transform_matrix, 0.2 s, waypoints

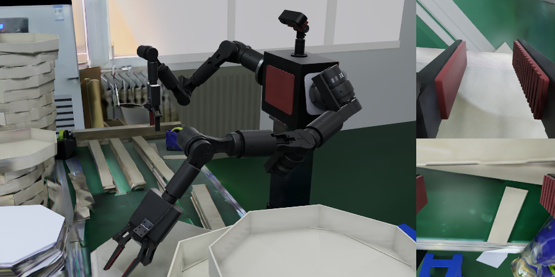R 444 -427 188, 0 2 -100, 2 -100 -2, 86. L 817 695 224, 61 -1 -79, 60 -65 47, 40. Camera 938 1678 920, -32 -88 -34, -94 34 0
right matrix: 1.000 0.023 0.005 0.444 0.023 -1.000 0.016 -0.427 0.005 -0.015 -1.000 0.188; gripper: 0.086
left matrix: 0.518 0.596 0.614 0.817 0.761 -0.649 -0.012 0.695 0.391 0.473 -0.789 0.224; gripper: 0.040

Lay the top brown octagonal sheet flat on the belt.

right matrix: 1.000 0.023 0.006 0.445 0.023 -1.000 0.016 -0.426 0.006 -0.016 -1.000 0.190
left matrix: 0.516 0.596 0.615 0.826 0.763 -0.647 -0.014 0.702 0.390 0.476 -0.788 0.210; gripper: 0.042
